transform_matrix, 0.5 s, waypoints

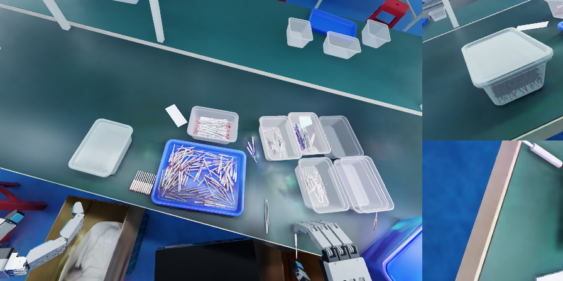R 217 -283 15, 15 5 -99, -84 52 -10, 74, tips -100 -53 143, -122 -144 145, -94 -160 142, -67 -176 139. L 391 472 107, 94 -1 -35, -1 -100 1, 107, tips -104 45 145, -136 173 142, -106 187 141, -75 199 139. Camera 348 62 631, 41 -12 -90, -9 -99 10
right matrix: -0.512 -0.845 0.154 0.217 -0.850 0.525 0.052 -0.283 -0.125 -0.104 -0.987 0.015; gripper: 0.074; thumb: -0.100 -0.053 0.143; index: -0.122 -0.144 0.145; middle: -0.094 -0.160 0.142; ring: -0.067 -0.176 0.139
left matrix: 0.353 -0.012 0.936 0.391 0.004 -1.000 -0.015 0.472 0.936 0.009 -0.353 0.107; gripper: 0.107; thumb: -0.104 0.045 0.145; index: -0.136 0.173 0.142; middle: -0.106 0.187 0.141; ring: -0.075 0.199 0.139

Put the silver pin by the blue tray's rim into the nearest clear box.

right matrix: -0.513 -0.845 0.155 0.218 -0.849 0.525 0.053 -0.283 -0.126 -0.104 -0.987 0.008; gripper: 0.078
left matrix: 0.353 -0.013 0.936 0.391 0.005 -1.000 -0.015 0.472 0.936 0.010 -0.353 0.106; gripper: 0.109; thumb: -0.103 0.046 0.145
